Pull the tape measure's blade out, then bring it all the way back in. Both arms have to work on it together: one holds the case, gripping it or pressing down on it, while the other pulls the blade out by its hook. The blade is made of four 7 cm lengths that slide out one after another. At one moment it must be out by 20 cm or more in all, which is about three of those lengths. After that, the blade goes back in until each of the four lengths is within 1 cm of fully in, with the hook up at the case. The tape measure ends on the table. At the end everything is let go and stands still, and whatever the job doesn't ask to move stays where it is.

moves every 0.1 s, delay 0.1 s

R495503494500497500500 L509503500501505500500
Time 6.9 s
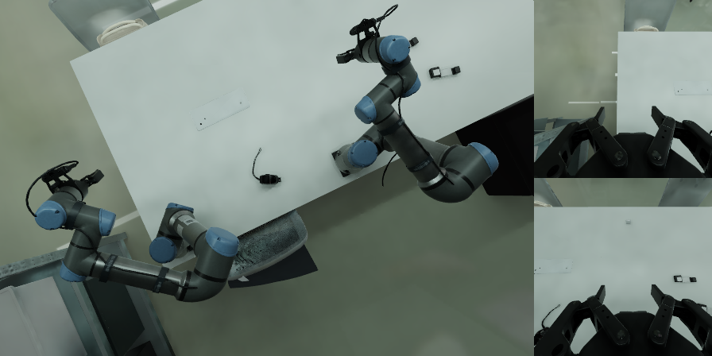C587 R576786386481589541590500543088 L332784267480589541589500545088

R491506488499495499500 L518506500501510499500
R483511476499489498500 L534512500502518499500
R478514470499487498500 L543516500502523498500
R471519460499482497500 L556520500504529498500
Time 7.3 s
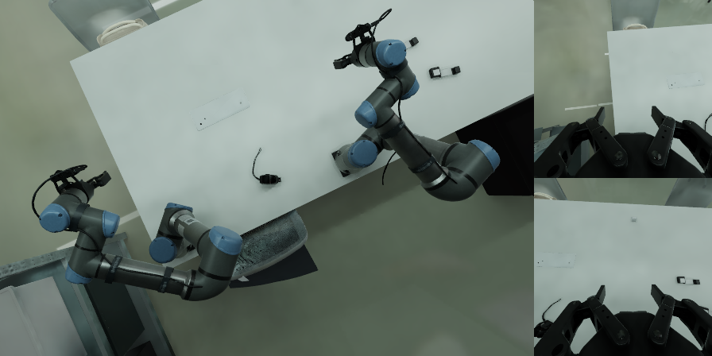C587 R571788381479590538586499551088 L340787267487589545595498531088

R469522455498481497500 L561522500504532498500
R467524451498479497500 L565523500504533498500
R468525451498480497500 L566524500504533498500
R468525450498481497500 L568525500504533498500
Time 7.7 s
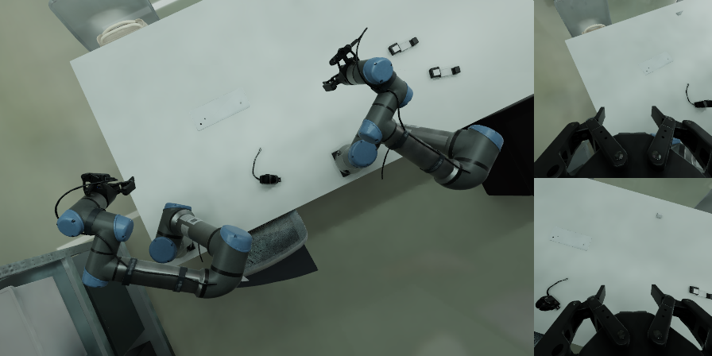C587 R560797364474592530571497571088 L363795268509586550599495490088

R469526450498481497500 L569527500504534498500
R470527449498482497500 L570528499504533498500
R471527450498482497500 L571528499504532497500
R472528449498483497500 L571528499504530498500
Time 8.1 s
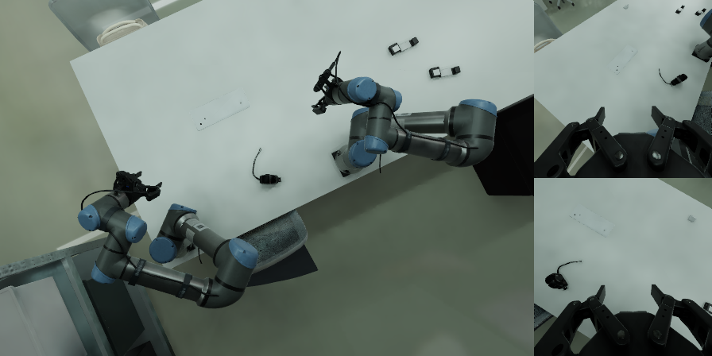C587 R549807345471594521552497586088 L388805268532583545586494450088

R474528450499483498500 L570529499503530498500
R475530449499484498500 L569530499503528498500
R476530449499484498500 L569531499503528498500
R477531448498485498500 L569531499503525498500
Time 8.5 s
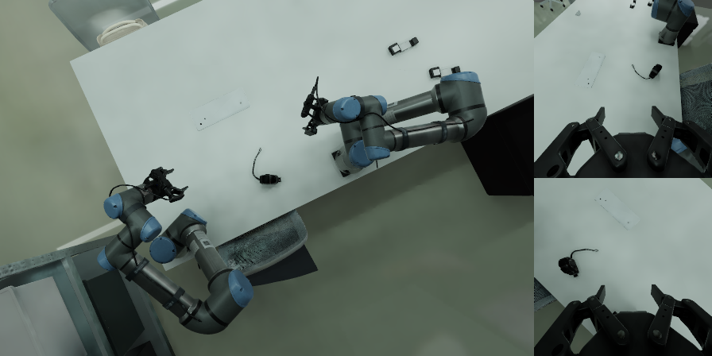C587 R539817326471595513532497595088 L414816267549581533561495421088

R478532448498486498500 L569532498503525498500
R480533449499488498500 L568532498502522498500
R482534448499488498500 L568533498502521498500
R484535448499489498500 L567534499502519499500
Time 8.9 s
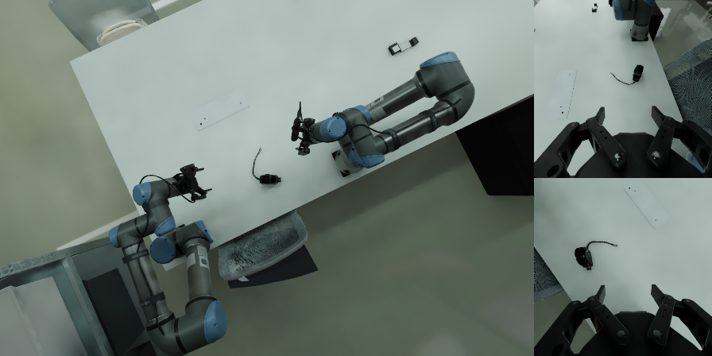C587 R531829307472596506515498599088 L439828267559578519534497406088

R486536448499490498500 L567535499502518499500
R489537449499492498500 L566536499501515499500
R491538449499493499500 L566537498501513499500
R493537453499495499500 L564538498501510499500
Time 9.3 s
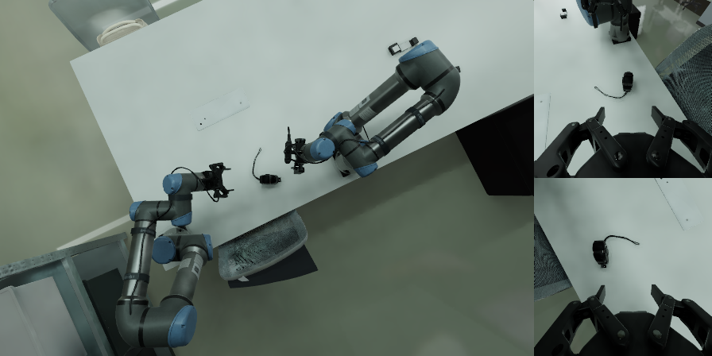C587 R526844286474596501501500600088 L467842267563577507511499401088

R495534456500496500500 L561537498500508499500
R498529464 L552533499500505499500
R500525469 L544528500500503500500
R500518478 L532520500
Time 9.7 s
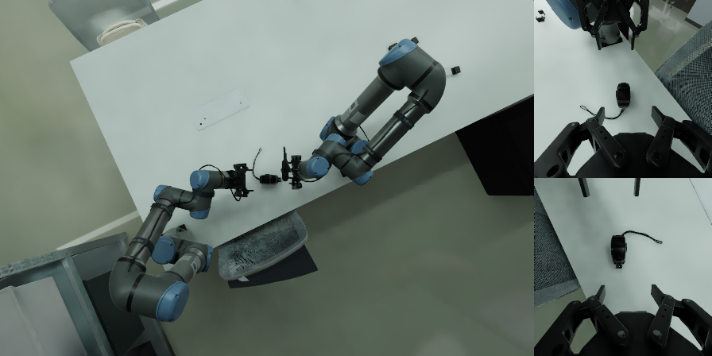C587 R525854273474596500498500600088 L485853267564577502504500400088

R500514483 L524515500
R500507492 L511507500
R500503497 L505503500
hold
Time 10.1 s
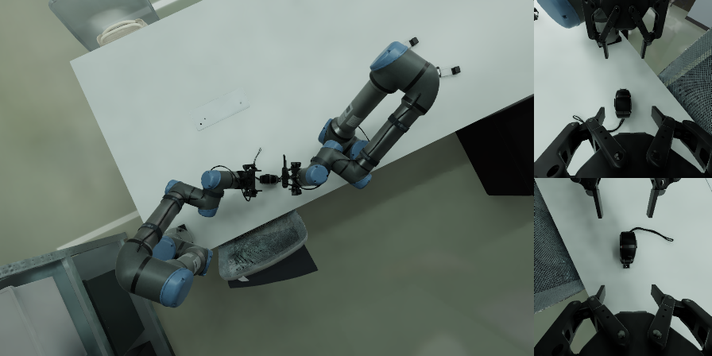C587 R525859267474596500498500600088 L493859267564577502503500400088

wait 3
R499503500500499500493 L502506502
R497507501500499500493 L505512504
R495514501500500499486 L510523505
R494519502500501499492 L513529505
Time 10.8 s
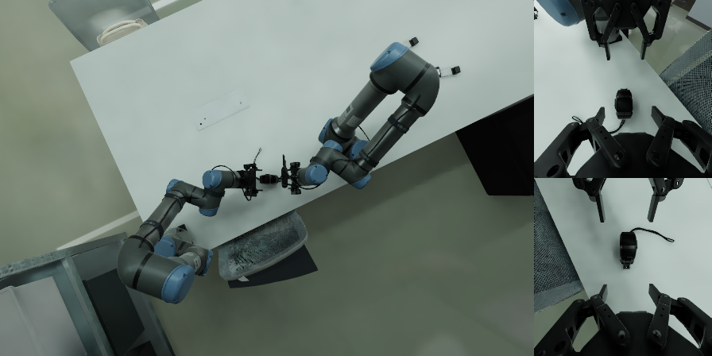C587 R524861268474596499497500600080 L495862268564577502503500400088

R493523502500500500486 L514531503
R493524502500500500492 L513528502
R493522501500500500486 L511523501500501500494
R494521501500500500492 L510520501500501500494
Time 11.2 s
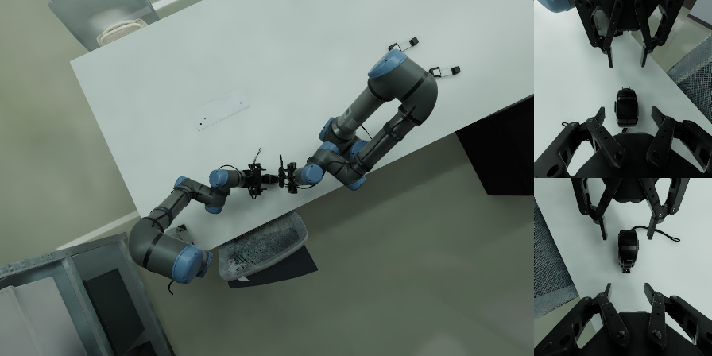C587 R522868268474597499498500600066 L499872269564577502503500400088

R495518501500500500486 L507514501500500500483
R496517501500500500492 L506511500500500500489
R497513500500500500485 L503505500500500500472
R497512500500500500492 L502503500500500500483
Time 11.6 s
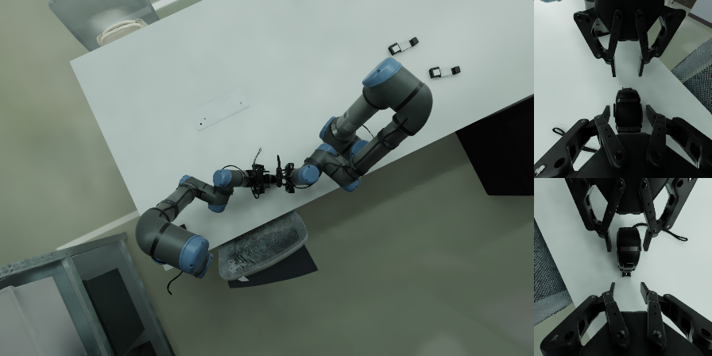C587 R520875268474596499498500600051 L502877269564577502502500400070

R498509500500500499485 L500500500500500500460
R498508500500500499493 L500500500500500500460
R500504500500500500494 L500500500500500500460
L500500500500500500460
